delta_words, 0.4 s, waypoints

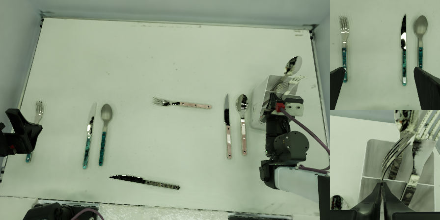R 339 632 230, 16 3 99, 97 -20 -15, 2. L -346 481 102, 4 67 74, 100 -1 -5, 88. Camera 749, -1 96 28, 100 1 0

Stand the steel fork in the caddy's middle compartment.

R left 6 down 1 away 2 tipaway 1 ccw 1 close 2 L open 1
